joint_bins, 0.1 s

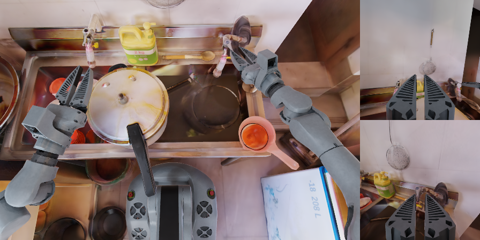R joints 47 -56 -138 -80 108 0 7, 833 -278 495, 87 34 -37, 37 -93 0, 29. L joints 63 67 -11 -136 -89 27 29, 645 224 661, 97 -26 1, -26 -96 6, 24. Camera 325 -49 1186, 31 0 -95, -1 -100 0

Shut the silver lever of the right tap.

122 133 129 145 127 127 145 65 128 128 128 128 128 128 128 52
